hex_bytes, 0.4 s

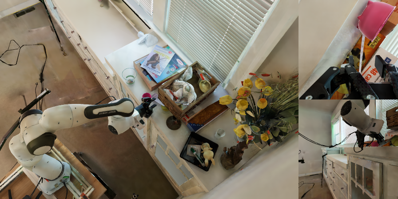R 34 1199 585, 66 37 65, -13 -80 59, 42. Camera 1245, 0 89 45, 100 0 0

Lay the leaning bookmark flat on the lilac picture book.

7F5815876800800800845
